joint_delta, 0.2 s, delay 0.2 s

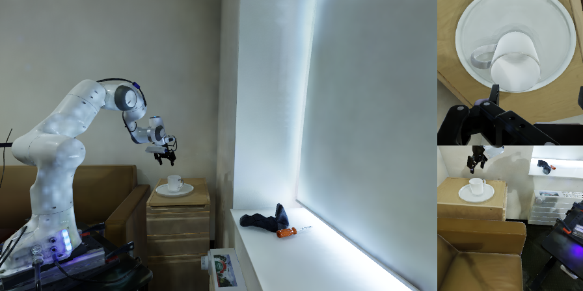R joints 16 39 9 -91 -15 149 14, 717 308 538, 32 10 -94, -30 95 0, 83. Camera -209 -852 852, 78 61 -12, 61 -79 0

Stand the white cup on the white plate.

R500505500506502501496500
